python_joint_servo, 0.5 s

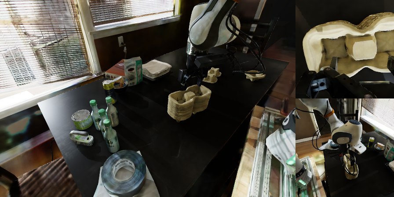R joints 12 4 -26 -153 6 155 13, 401 -105 159, -1 2 -100, 52 85 1, 83. Camera 199 506 540, 50 -64 -58, -80 -59 -4
arm.servo_j([0.205, 0.061, -0.455, -2.665, 0.109, 2.698, 0.222])
arm.gripper.move(0.083)

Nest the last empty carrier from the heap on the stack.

arm.servo_j([0.194, 0.174, -0.547, -2.496, 0.059, 2.545, 0.609])
